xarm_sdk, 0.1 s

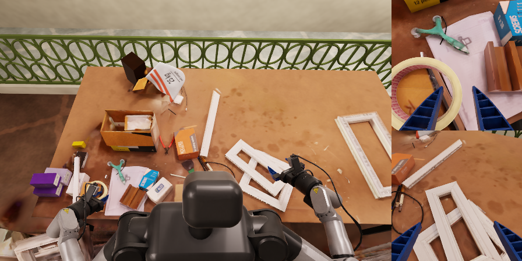R 344 -413 269, 76 32 -57, 39 -92 1, 102. L 244 495 122, 61 -28 -74, -42 -91 0, 40. Camera -98 21 1346, 52 -2 -86, -2 -100 1
right.set_servo_cartesian([343.9, -413.3, 268.8, 179.5, -55.0, 23.4])
right.set_gripper_position(850)
left.set_servo_cartesian([244.4, 494.7, 121.7, -179.6, -42.1, -25.0])
left.set_gripper_position(333)

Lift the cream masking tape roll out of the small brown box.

left.set_servo_cartesian([247.7, 492.8, 117.0, -179.6, -42.0, -25.1])
left.set_gripper_position(248)
